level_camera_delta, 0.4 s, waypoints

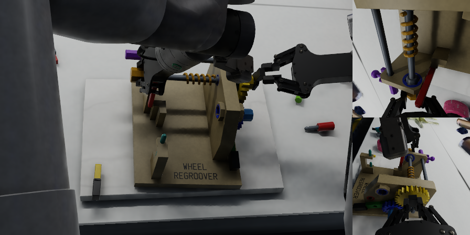R 271 594 532, -95 32 1, -7 -26 96, 14. L 64 622 521, -23 88 42, 6 44 -89, 24. Camera 750, 16 81 57, 98 -19 0

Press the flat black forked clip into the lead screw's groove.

R500510502500500500486 L500500500500500500476
